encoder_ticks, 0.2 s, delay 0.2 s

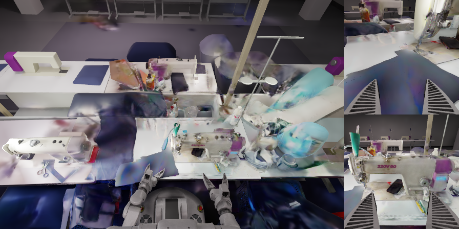R joints -143 3 8 -166 6 -25 6, 356 -253 205, 93 1 -37, 0 -100 -2, 119. L joints 103 10 7 -129 -1 34 -9, 482 112 22, 83 -29 -49, -33 -94 0, 104. Camera -69 35 1279, 65 -3 -76, -1 -100 2
423,2086,2139,157,2112,1765,2115,119,3218,2166,2129,576,2037,2436,1951,104

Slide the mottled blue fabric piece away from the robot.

423,2086,2139,157,2112,1765,2115,119,3157,2168,2111,617,2026,2464,1934,104
